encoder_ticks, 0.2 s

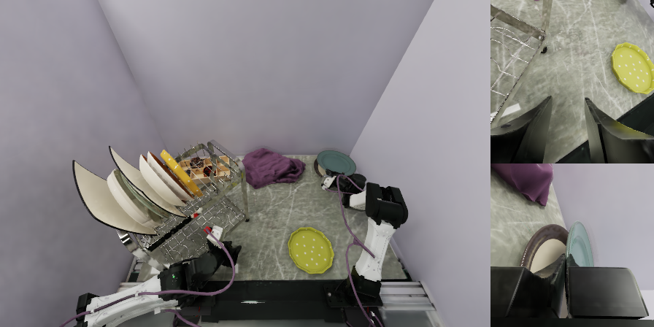R joints -17 131 62 57 -47 -76, 553 -360 83, 84 53 -11, 29 -27 92, 5. L joints -70 17 13 -18 -34 -33, 146 136 144, 80 -52 -31, -42 -84 33, 44. Camera -101 72 880, 67 2 -74, 0 -100 -3
1860,3533,2757,2701,1508,1188,5,1254,2244,2200,1842,1657,1675,44

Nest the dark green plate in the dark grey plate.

1858,3543,2759,2709,1505,1191,0,1254,2244,2200,1842,1657,1675,44
